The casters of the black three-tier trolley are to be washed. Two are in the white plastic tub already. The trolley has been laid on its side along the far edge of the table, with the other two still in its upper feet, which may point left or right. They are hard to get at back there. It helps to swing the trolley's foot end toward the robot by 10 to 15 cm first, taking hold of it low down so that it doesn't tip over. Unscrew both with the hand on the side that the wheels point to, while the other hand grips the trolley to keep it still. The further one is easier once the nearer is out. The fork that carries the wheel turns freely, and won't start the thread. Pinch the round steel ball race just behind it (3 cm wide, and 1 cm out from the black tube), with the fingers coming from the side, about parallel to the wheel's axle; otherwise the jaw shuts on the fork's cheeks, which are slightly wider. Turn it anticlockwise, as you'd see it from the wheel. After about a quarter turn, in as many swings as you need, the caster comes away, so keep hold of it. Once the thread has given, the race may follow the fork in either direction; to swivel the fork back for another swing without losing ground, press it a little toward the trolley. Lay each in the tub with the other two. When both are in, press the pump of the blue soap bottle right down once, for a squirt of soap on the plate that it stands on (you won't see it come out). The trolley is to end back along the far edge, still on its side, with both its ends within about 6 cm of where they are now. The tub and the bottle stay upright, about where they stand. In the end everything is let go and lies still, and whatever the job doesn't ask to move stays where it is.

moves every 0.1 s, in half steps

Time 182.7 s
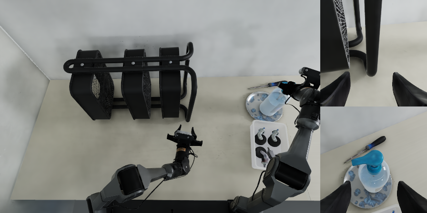C563 R635684362531574560589500455059 L524731338519537591598502479055

done
